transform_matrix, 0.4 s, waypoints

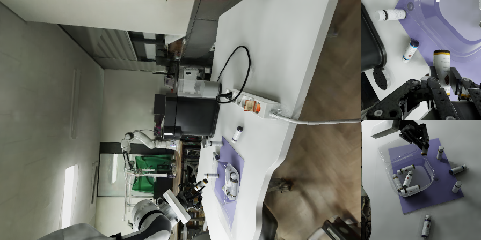R 623 150 112, 58 -28 -77, -64 43 -64, 23. Camera 50 -497 308, 88 47 -10, -7 -9 -99
matrix: -0.507 -0.636 0.581 0.623 -0.858 0.432 -0.276 0.150 -0.076 -0.639 -0.765 0.112; gripper: 0.023

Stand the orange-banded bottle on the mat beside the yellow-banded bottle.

matrix: -0.669 -0.121 0.733 0.664 -0.474 0.829 -0.296 0.207 -0.572 -0.545 -0.612 0.122; gripper: 0.000
